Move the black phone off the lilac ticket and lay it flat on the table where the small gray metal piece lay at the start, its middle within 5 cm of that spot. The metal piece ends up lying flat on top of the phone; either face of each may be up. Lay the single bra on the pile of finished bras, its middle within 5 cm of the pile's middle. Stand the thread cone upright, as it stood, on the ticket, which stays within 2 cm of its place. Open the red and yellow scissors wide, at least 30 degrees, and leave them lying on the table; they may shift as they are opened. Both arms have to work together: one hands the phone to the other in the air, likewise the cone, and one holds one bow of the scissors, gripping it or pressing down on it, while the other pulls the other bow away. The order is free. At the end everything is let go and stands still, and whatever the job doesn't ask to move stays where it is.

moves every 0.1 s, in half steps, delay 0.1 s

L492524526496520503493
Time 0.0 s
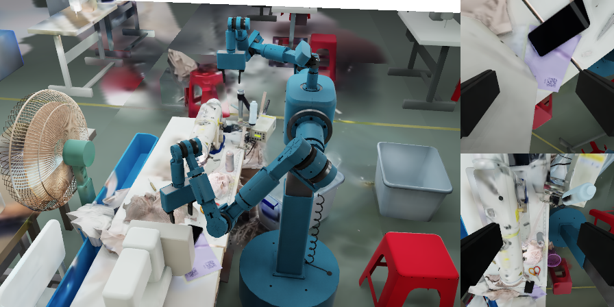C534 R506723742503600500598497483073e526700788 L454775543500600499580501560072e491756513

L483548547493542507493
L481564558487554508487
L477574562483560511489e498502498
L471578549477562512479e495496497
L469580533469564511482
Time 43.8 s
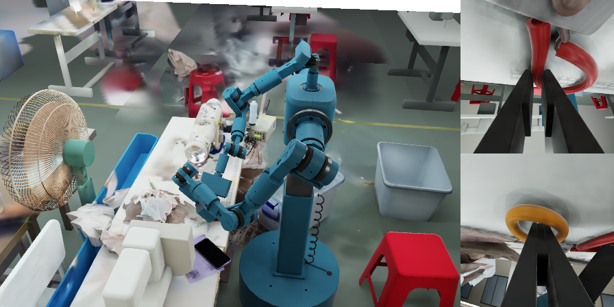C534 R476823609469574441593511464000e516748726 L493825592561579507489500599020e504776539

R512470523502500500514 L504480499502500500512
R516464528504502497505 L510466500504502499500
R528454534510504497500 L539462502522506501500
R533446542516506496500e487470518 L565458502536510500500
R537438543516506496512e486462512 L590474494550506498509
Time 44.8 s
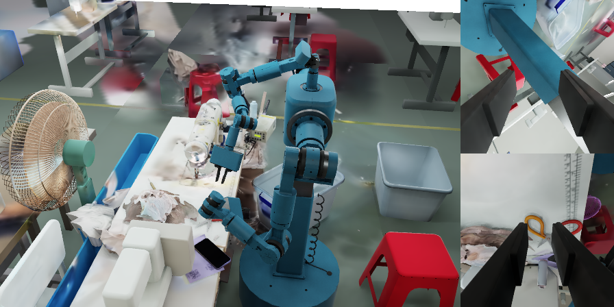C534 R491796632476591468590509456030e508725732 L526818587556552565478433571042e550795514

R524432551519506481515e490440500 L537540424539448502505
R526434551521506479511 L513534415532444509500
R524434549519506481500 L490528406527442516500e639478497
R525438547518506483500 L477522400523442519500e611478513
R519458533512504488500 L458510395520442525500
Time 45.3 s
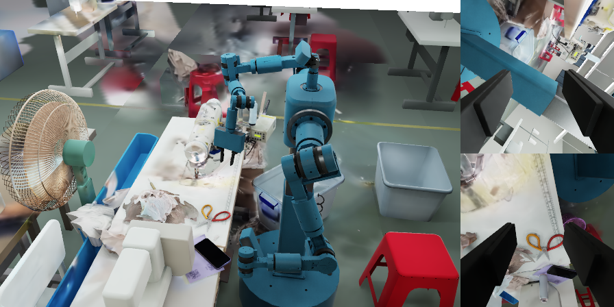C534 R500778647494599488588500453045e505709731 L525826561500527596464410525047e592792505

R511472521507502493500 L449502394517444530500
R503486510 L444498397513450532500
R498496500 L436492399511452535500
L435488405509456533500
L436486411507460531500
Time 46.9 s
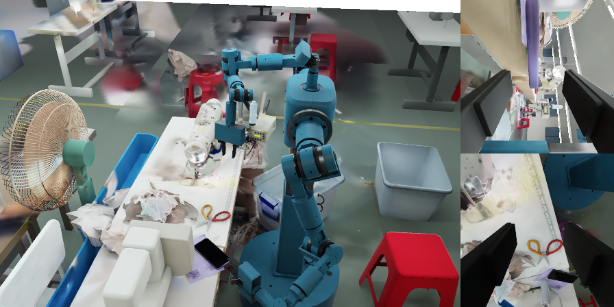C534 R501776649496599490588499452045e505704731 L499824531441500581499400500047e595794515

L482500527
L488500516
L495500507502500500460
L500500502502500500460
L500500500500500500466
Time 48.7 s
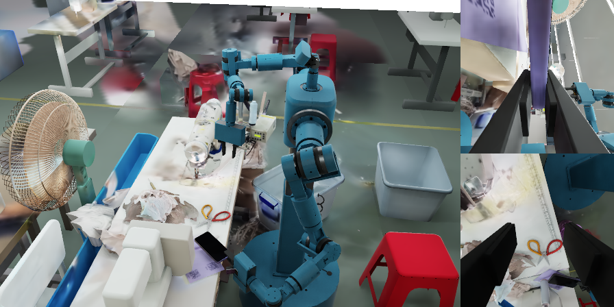C534 R501776649496599490588499452045e505704731 L498815539446497584506400500009e593795519

L533448584490534538492
L527452595486536543492
L520458602485536547492
L513466609483536549492
L507472612481534549492
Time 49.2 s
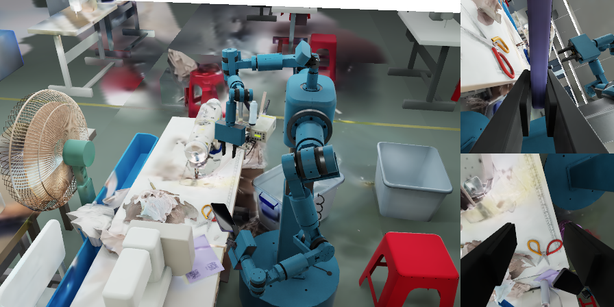C534 R501776649496599490588499452045e505704731 L505803569484496599551414505009e584797524

L499476613482532551492e435514552
L497482614484532551492e430512557
L489484615483532549492
L487488613481532549492
L483490614483534549492
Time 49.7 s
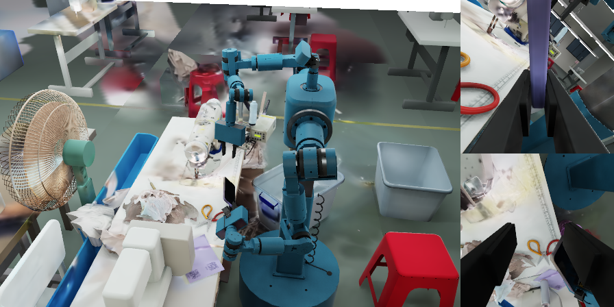C534 R501776649496599490588499452045e505704731 L504800597510512599583445498009e567799535

L481494614485536547492
L475494611493538546492
L470496610497540545492e392480519
L469494598508540539492e388472507
L470494583517540532492
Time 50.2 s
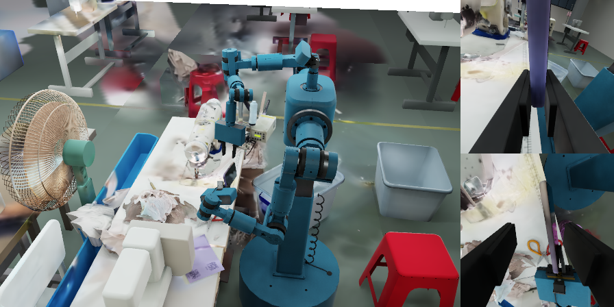C534 R501776649496599490588499452045e505704731 L498799626537526589593485466009e543796544

L472494557517530520492
L481492531516520512492e433470500
L490496514509508505492e466486489
hold
hold
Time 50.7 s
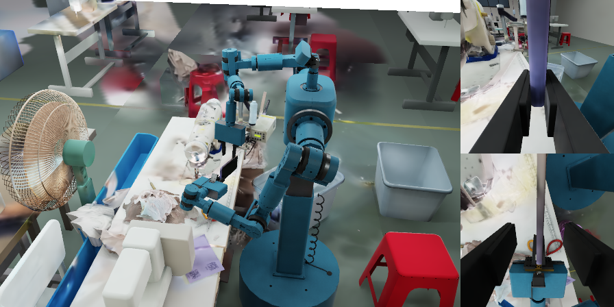C534 R501776649496599490588499452045e505705731 L493798635548521585587499451009e527790546

hold
R502520500
R502538500
R502548500
R502552500500500502500
R502540500
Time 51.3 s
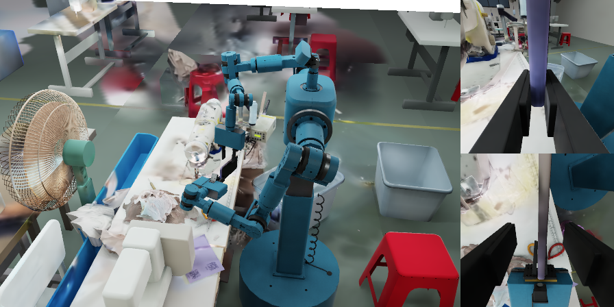C534 R500784649495599490587500451045e505709731 L493798635548521585587499451009e527790546

R502526500
R502512500500500500460
R500502502500500500460
R500500500500500500468
R500500500500500500484
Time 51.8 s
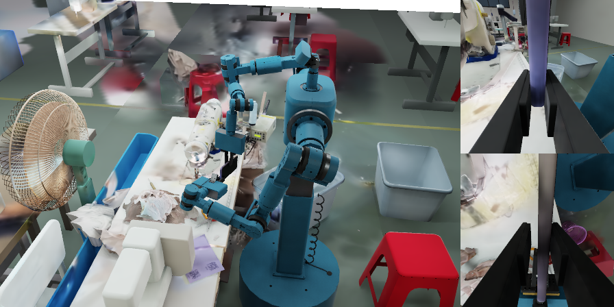C534 R501788649495599490587500451010e505712731 L493797635548520586587500451009e527790546

R500500500500500500491
R500500500500500500491
R500500500500498500491
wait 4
L500500500500500500532
L500500500500500500532
L500500500500500500522
L500500500500500500506
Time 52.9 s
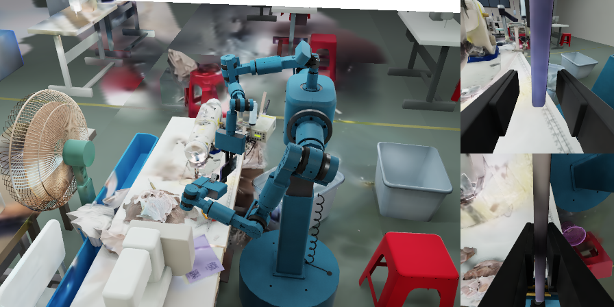C534 R501788649495599491588500453010e505712731 L493797635548520585587498452040e526790545

hold
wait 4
L489488481
L480476465
R495520531512500512491 L473472458
R487540563524498525491 L473470454
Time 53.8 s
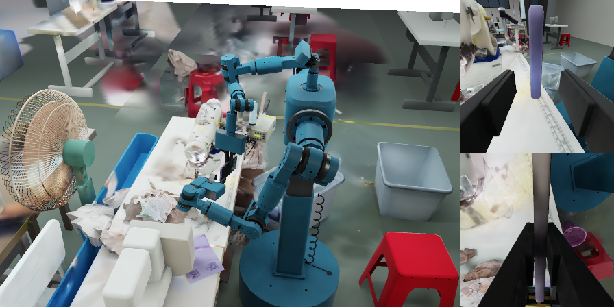C534 R500791654488599496587509452010e505713730 L489793628548520585587499451040e523788542

R493546586532494536491 L478478465e477488467
R499548601535490545491 L484484476e482490472
R508546606536490547491 L494494487
R514542607533492545491e507560477
R516542607526494540491e512580496
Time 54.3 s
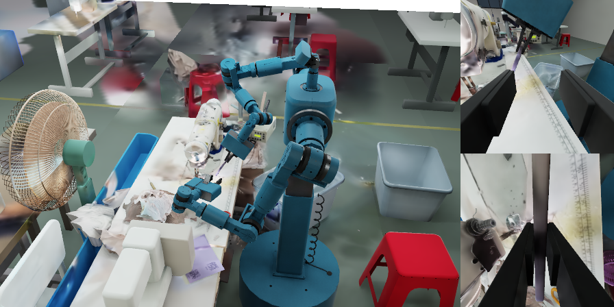C534 R499801679451584523577554466009e506717727 L487790623548520585587499451040e520787537

R518544602520498535491
R512542589514502524491
R508540568509504517491e518566528
R504536542505502509491e517556522
R507536517
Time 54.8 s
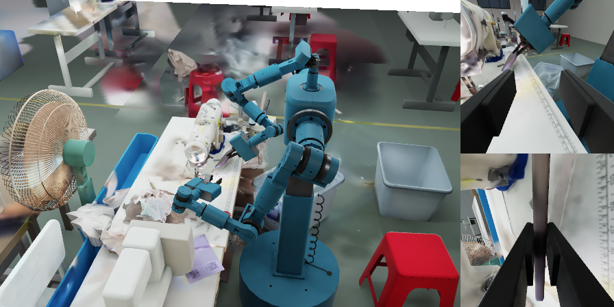C534 R502813700434568533562573473010e509733729 L487790623548520585587499451040e520787537

R501522508
R500516502
R500508500
hold
hold
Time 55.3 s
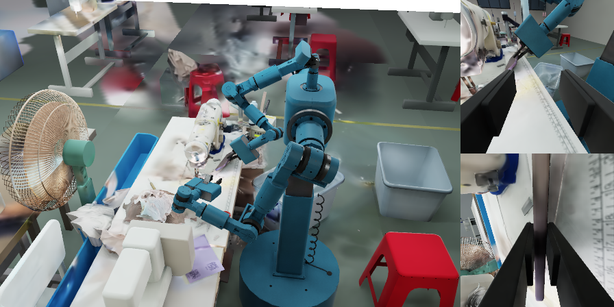C534 R502816701434568532562574472010e511738729 L487790623548520585587499451040e520787537

hold
R506504497502502502514
R511510494502502502510
R515516494500500502518
R515518494500500502513
R517518491500500500508
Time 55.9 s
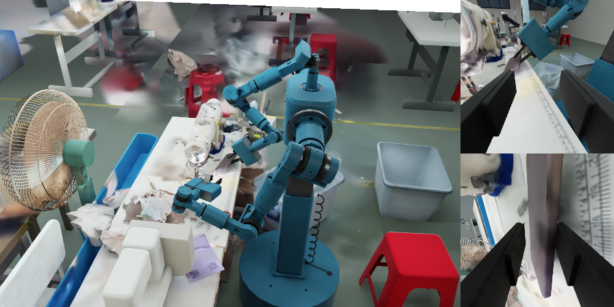C534 R505819700433566534560575472034e512742727 L487790623548520585587499451040e520787537

R519514491
R523508490
R524504488
R519502491
R513502494
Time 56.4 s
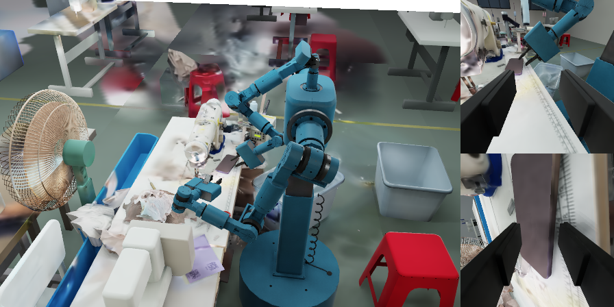C534 R510821697433566534560575472035e514746724 L487790623548520585587499451040e520787537

R508502497
hold
hold
hold
R500478498504496497500
R501456496507494495500
